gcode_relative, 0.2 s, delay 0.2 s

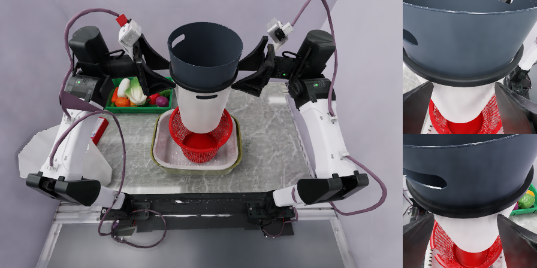R 301 -110 493, 14 99 1, 99 -14 -6, 86. L 298 82 497, 16 -99 -1, -98 -16 7, 83. Camera -124 7 864, 51 -3 -86, -2 -100 2

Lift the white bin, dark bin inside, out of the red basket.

T1 G91 G1 X0.1 Y-0.1 Z-0.7 A-0.2 B-0.1 C-0.1 S85.4
T2 G91 G1 X0.1 Y0.3 Z-0.5
